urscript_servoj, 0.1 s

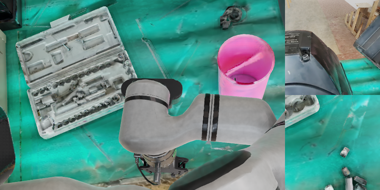R joints 27 99 -144 -115 -141 -92 267, 164 -158 21, 0 0 -100, -19 -98 0, 21. L joints -52 -110 54 111 163 105 -179, 524 219 368, 81 -13 -57, -16 -99 0, 62. Camera -31 -198 850, 40 8 -91, -11 -99 -13
servoj([0.4753, 1.7267, -2.5115, -2.0027, -2.4596, -1.5984, 4.6552]) # right
rq_move(167) # right
servoj([-0.9129, -1.9212, 0.9498, 1.9413, 2.8378, 1.8379, -3.1170]) # left
rq_move(0) # left

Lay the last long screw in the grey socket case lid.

servoj([0.5591, 1.6988, -2.4301, -2.1168, -2.3881, -1.7125, 4.6793]) # right
rq_move(190) # right
